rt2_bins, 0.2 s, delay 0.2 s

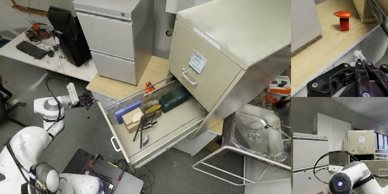R 469 187 254, 71 -51 -48, -63 -77 -13, 0. Camera 109 -350 1113, 51 24 -83, 42 -91 0

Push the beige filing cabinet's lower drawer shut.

0 102 100 131 119 127 110 254
